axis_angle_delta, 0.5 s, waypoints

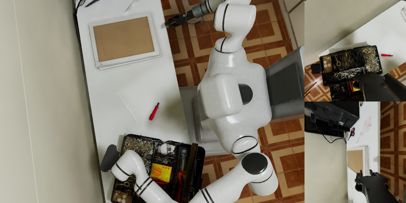R 125 -454 90, 85 8 -53, -52 -5 -85, 36. L 334 186 185, -10 3 -99, -48 -88 2, 12. Camera 277 112 1301, -2 -15 -99, -99 12 0

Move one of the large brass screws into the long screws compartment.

right position: 0.0 0.0 0.0; rotation: 0.10 -0.15 0.98 0.1; gripper: 3.7
left position: -3.2 -2.7 0.3; rotation: 0.08 0.69 -0.72 2.8; gripper: 1.1
